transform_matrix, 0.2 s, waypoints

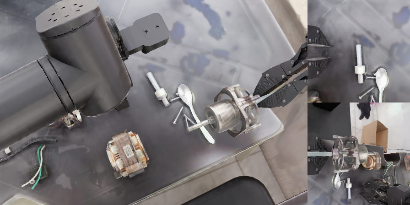R 252 -228 108, -7 73 -68, 100 2 -9, 8. L 394 -3 18, 0 -1 -100, -100 0 0, 24. Camera 155 26 821, 23 -11 -97, -42 -91 0
right matrix: 0.055 0.996 -0.075 0.252 0.680 0.018 0.733 -0.228 0.731 -0.091 -0.676 0.108; gripper: 0.008
left matrix: -0.003 -1.000 -0.004 0.394 -1.000 0.003 -0.010 -0.003 0.010 0.004 -1.000 0.018; gripper: 0.024

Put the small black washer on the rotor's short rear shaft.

right matrix: 0.053 0.996 -0.075 0.252 0.681 0.018 0.732 -0.228 0.730 -0.090 -0.677 0.108; gripper: 0.000
left matrix: -0.003 -1.000 -0.006 0.392 -1.000 0.003 -0.010 -0.003 0.010 0.006 -1.000 0.013
